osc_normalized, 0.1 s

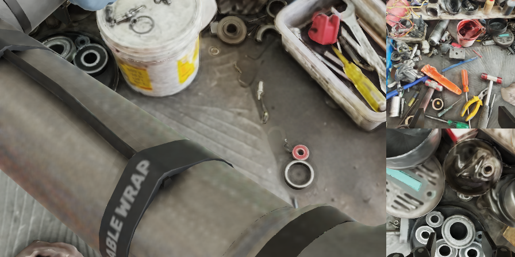R 726 -12 56, 0 0 -100, 58 -81 0, 58. L 372 359 427, 49 -1 -87, 0 -100 1, 88. Camera 283 -62 771, 37 -10 -92, -28 -96 -1

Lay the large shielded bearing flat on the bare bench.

[0.005, 0.000, -0.042, 0.012, -0.019, -0.040, -0.30, 0.000, 0.000, 0.000, 0.000, 0.000, 0.000, -1.00]
